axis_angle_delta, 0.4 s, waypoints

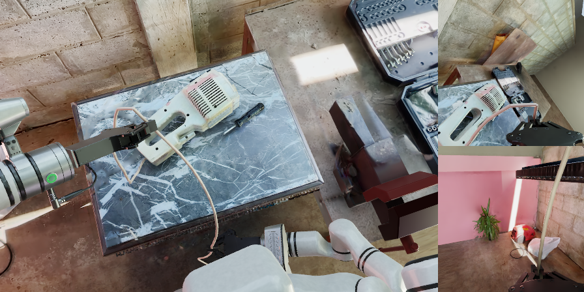R 171 25 -166, 27 90 -36, 96 -29 0, 5. L 358 60 255, 28 -84 -46, -51 -54 68, 5. Camera 111 23 810, 31 -10 -95, -31 -95 0

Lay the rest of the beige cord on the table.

right position: -2.1 -2.6 3.7; rotation: 0.50 0.30 0.81 1.3; gripper: 0.0
left position: 0.7 0.5 -0.4; rotation: -0.20 0.80 0.57 7.4; gripper: 0.0
